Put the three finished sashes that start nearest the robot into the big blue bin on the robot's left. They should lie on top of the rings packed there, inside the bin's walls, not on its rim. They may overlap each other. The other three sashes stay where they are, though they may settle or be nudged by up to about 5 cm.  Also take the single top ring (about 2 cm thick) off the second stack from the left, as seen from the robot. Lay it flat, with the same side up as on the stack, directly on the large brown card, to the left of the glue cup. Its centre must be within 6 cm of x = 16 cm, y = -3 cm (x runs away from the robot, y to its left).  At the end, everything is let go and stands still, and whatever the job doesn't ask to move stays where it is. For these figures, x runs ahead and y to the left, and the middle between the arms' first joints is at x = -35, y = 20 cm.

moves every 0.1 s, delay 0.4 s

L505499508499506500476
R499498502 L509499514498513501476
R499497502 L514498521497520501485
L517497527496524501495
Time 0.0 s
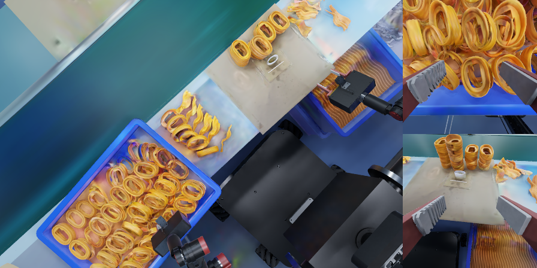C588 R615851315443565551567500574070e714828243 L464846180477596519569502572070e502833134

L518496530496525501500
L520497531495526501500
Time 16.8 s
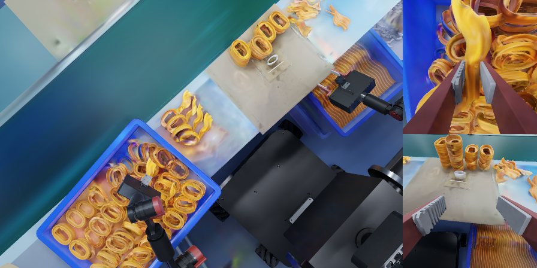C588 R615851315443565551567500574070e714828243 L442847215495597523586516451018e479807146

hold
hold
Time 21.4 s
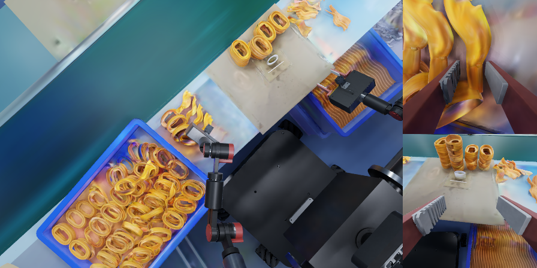C588 R615851315443565551567500574070e714828243 L497879263494597523579518441032e509813176

L500500500500500500478
L500500500500500500484
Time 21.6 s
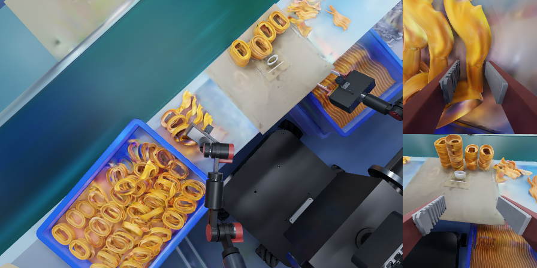C588 R615851315443565551567500574070e714828243 L497879263494597523579518441032e509813176

L500500500500500500485
L500500500500500500486
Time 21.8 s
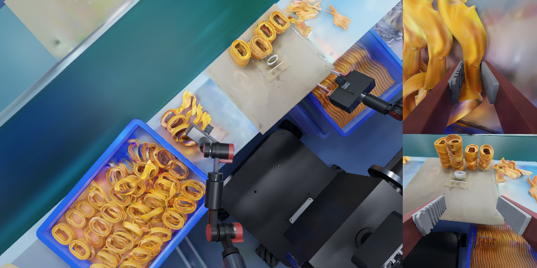C588 R615851315443565551567500574070e714828243 L497879263494597523579518441020e509813176

L500500500500500500486
L505489500
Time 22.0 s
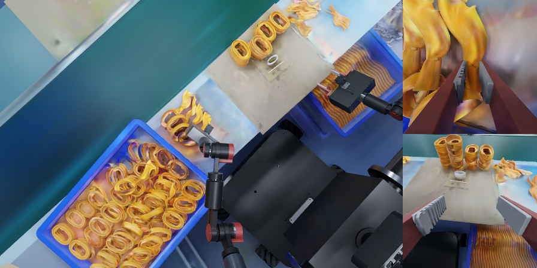C588 R615851315443565551567500574070e714828243 L497879263494597523579518441016e509813176

L509479499
L509475498
L508472498
L505463500
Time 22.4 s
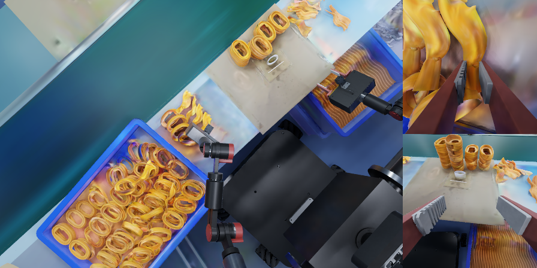C588 R615851315443565551567500574070e714828243 L497879263494597523579518441015e509813176

L503456500
L501451500
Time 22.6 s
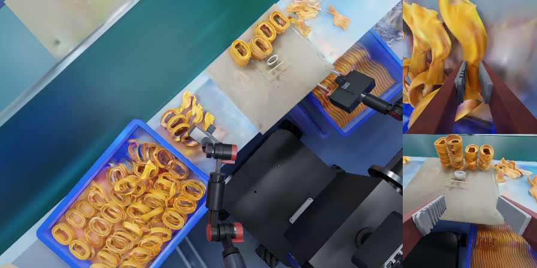C588 R615851315443565551567500574070e714828243 L499874262494597523579518441015e509813176

L500450500
L500458501
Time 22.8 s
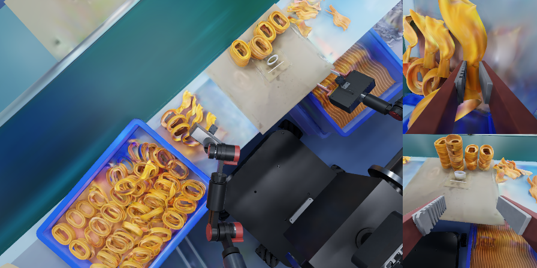C588 R615851315443565551567500574070e714828243 L501867262494597523578518441015e509811177

L500467501
L500483500
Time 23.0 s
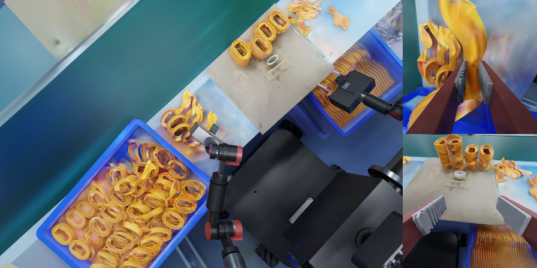C588 R615851315443565551567500574070e714828243 L501857262494597523578518441015e508808179

L500496500
hold
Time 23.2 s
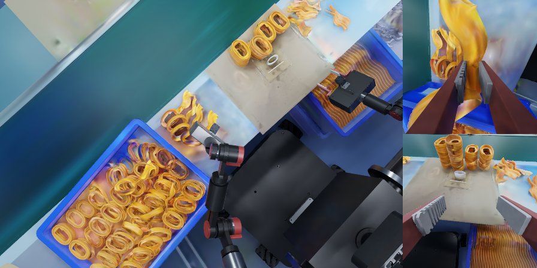C588 R615851315443565551567500574070e714828243 L501847262494597523578519441015e507804181

hold
hold
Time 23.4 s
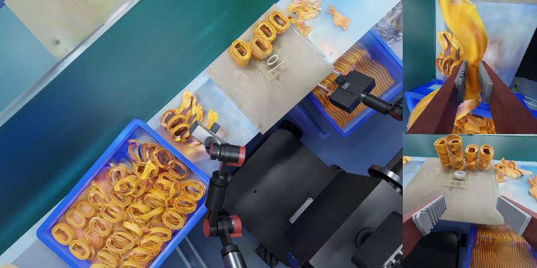C588 R615851315443565551567500574070e714828243 L501841262494597523578519441015e507801183

L490500488
L480499476
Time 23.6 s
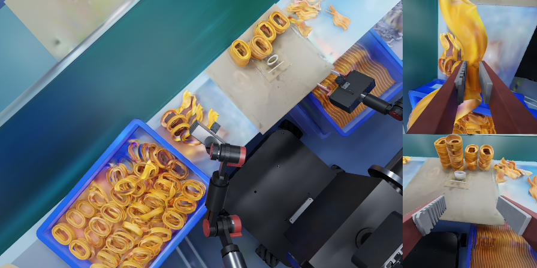C588 R615851315443565551567500574070e714828243 L501840262494597523578519441015e506801182

L470499464
L463499456
L459499452
L459499451
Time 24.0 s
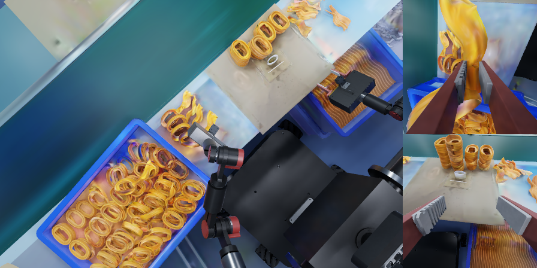C588 R615851315443565551567500574070e714828243 L499840259494597523579519441015e504802180

L458498450
L459498451
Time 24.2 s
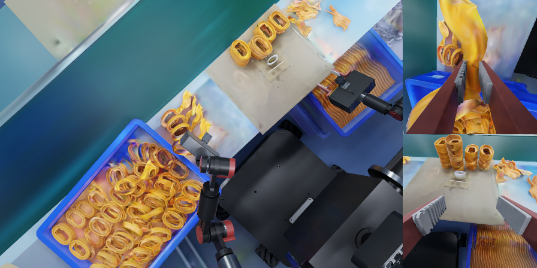C588 R615851315443565551567500574070e714828243 L492839251494597523578519441015e500806175

L458499451
L458500451
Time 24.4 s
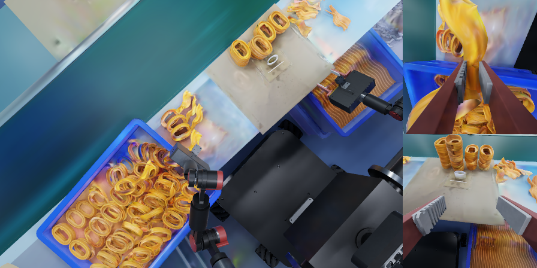C588 R615851315443565551567500574070e714828243 L483839240494597523579519441015e494809167

L464509457
L471517464
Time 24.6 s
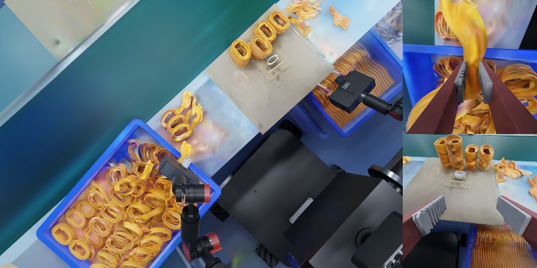C588 R615851315443565551567500574070e714828243 L474839230494597523579519441015e489811159

L480527474
L487534483
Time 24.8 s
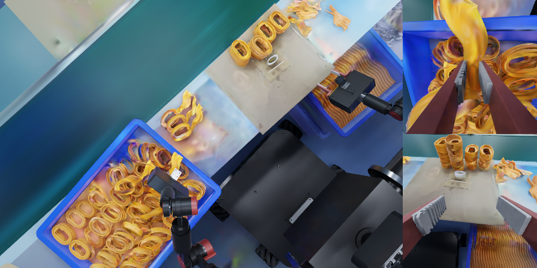C588 R615851315443565551567500574070e714828243 L465838219494597523579519441015e485812151

L492528490
L496522494
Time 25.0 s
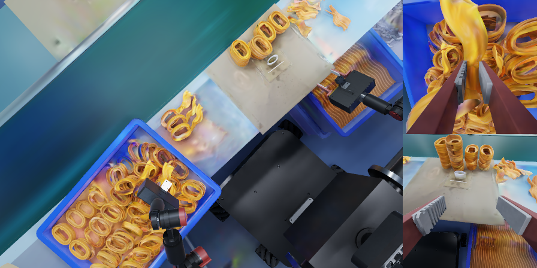C588 R615851315443565551567500574070e714828243 L459840212494597523579519441015e482813145

L498516497
L500512498
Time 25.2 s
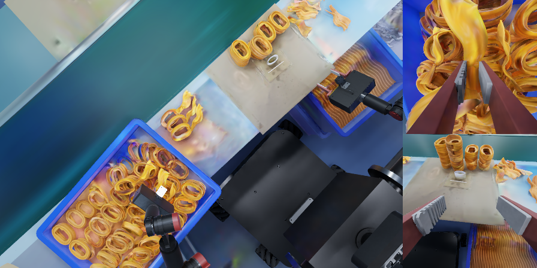C588 R615851315443565551567500574070e714828243 L454847206494597523579519441015e482816138

L500506499
hold
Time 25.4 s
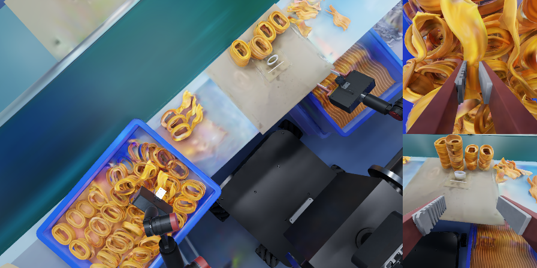C588 R615851315443565551567500574070e714828243 L453852204495597523579518441015e483818135

hold
hold
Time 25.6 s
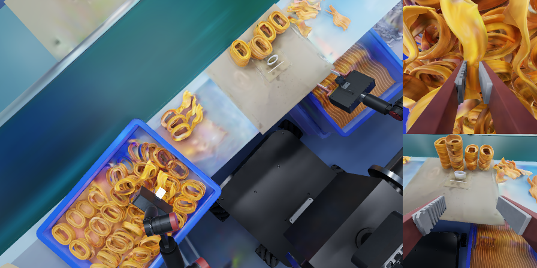C588 R615851315443565551567500574070e714828243 L453855204495597523579518441015e484820133

hold
L500500500500500500523
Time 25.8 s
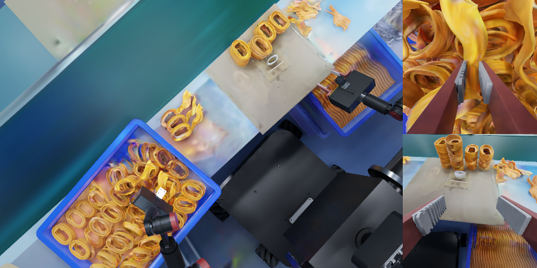C588 R615851315443565551567500574070e714828243 L453857203495597523579518441015e485820133

L500501500500500500523
L500500500500500500516
hold
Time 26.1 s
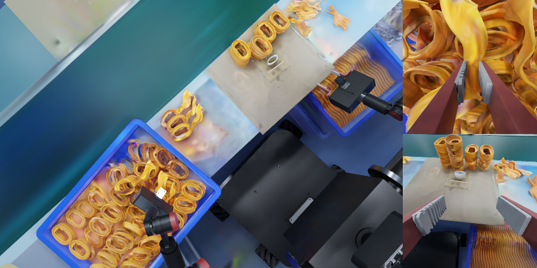C588 R615851315443565551567500574070e714828243 L453857203495597523579518441015e485820133

hold
hold
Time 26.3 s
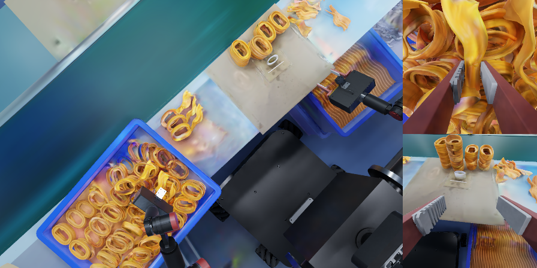C588 R615851315443565551567500574070e714828243 L453857203495597523579518441020e485820133

hold
R488497506498500498500 L501486499
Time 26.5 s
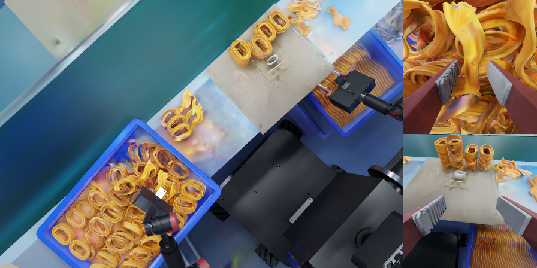C588 R615851315443565551567500574070e714828243 L453857203495597523579518441036e485820133

R476494512495500496500 L502471497
R461486521493501494500 L502463496
R453485525491501492500 L503459494
R446479529492500494500 L509464491
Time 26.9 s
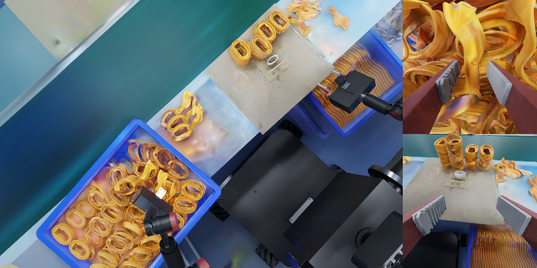C588 R614851316444565551567500574070e712830245 L453856203495597523579518441036e484820133

R448481529491501492500 L513470488
R447484528490501491500 L516478485
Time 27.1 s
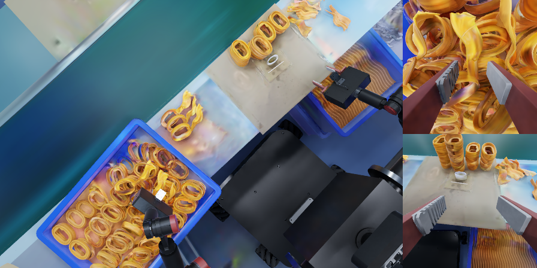C588 R611850318446568549567500574070e704836252 L453851203495597523579518441036e483818134

R446486527490500492500 L517483483
R448491527491500492500 L510491491
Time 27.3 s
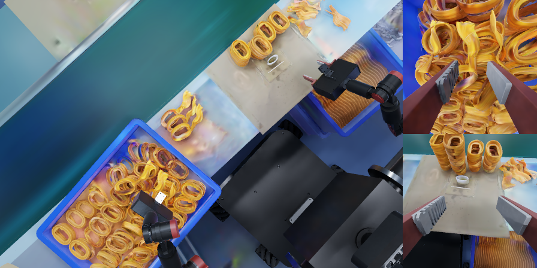C588 R601848323451576544568501573070e681842268 L454842201495597523579518441036e481815136

R449495526491501492500 L502499499
R459500520492501493500
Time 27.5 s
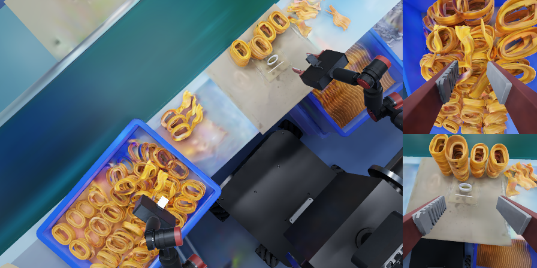C588 R587844330458583537569502572070e657838284 L457834197494597523579518441036e480813137

R468500516494500495500
R484499509497500498500
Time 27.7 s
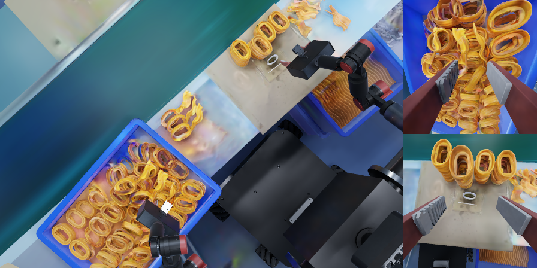C588 R576842336464588530569503572070e642831293 L460831194494597523578519441036e480813137

R496499502
hold
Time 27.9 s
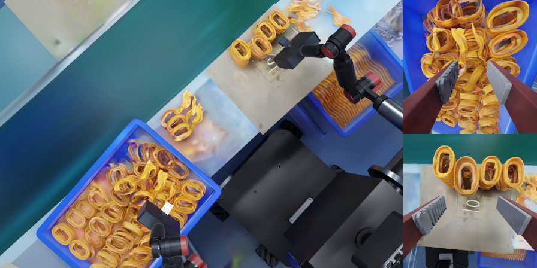C588 R566842341470592525570504571070e632823297 L461831194494597523578518441036e480813137

hold
R497511503500499500500
